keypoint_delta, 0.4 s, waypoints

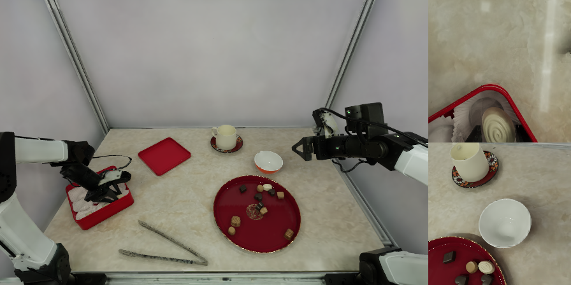R 293 429 489, -38 62 69, 92 17 35, 90. L -350 616 436, 50 87 3, 15 -5 -99, 28. Camera 666, 0 64 77, 100 1 0

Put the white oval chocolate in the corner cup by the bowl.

R500500500 L500511507496502514498497505
